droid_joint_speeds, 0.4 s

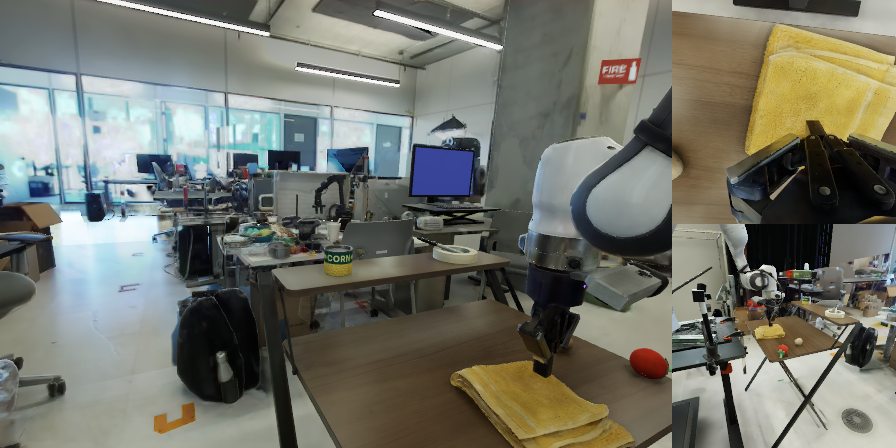R joints -3 37 5 -122 -12 159 4, 555 33 67, 0 -1 -100, -14 99 -1, 2. Camera 264 527 367, 90 -40 -18, -40 -92 4

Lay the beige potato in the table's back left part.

[-0.34, 0.17, 0.04, 0.38, -0.03, -0.21, -0.67, 0.55]
